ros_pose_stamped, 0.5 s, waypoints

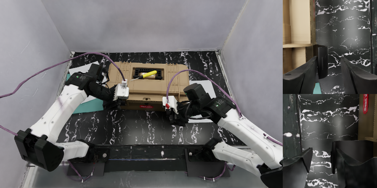R 141 -109 165, 5 71 -70, 100 -7 1, 41. L 203 134 199, -2 -71 -70, -100 7 -5, 40. Camera -121 24 846, 51 1 -86, -1 -100 -2
right_pose: {position: {x: 0.1409, y: -0.1095, z: 0.1651}, orientation: {x: -0.673, y: -0.633, z: -0.283, w: 0.259}}
right_gripper: {position: 0.0409}
left_pose: {position: {x: 0.2034, y: 0.1337, z: 0.1987}, orientation: {x: 0.623, y: -0.681, z: 0.277, w: 0.267}}
left_gripper: {position: 0.0398}

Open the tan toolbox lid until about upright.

right_pose: {position: {x: 0.1399, y: -0.1115, z: 0.1632}, orientation: {x: -0.679, y: -0.631, z: -0.272, w: 0.259}}
right_gripper: {position: 0.0404}
left_pose: {position: {x: 0.1613, y: 0.1364, z: 0.1769}, orientation: {x: 0.637, y: -0.673, z: 0.253, w: 0.280}}
left_gripper: {position: 0.0399}
